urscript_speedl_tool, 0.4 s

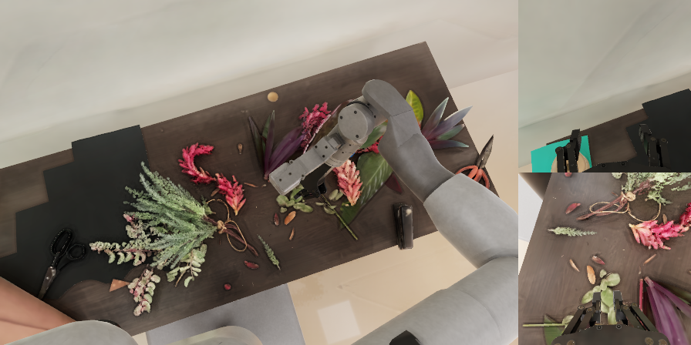R 75 897 210, -40 87 -29, -61 -1 79, 16. L -560 768 210, -5 56 83, 100 3 4, 72. Camera 1018, 0 96 27, 100 0 0

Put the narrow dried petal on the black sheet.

speedl(in_tool([0.021, -0.086, 0.128, 0.50, -0.30, -1.04]), a=5) # right
rq_move(203) # right
speedl(in_tool([0.000, 0.000, 0.000, 0.00, 0.00, 0.00]), a=5) # left
rq_move(0) # left
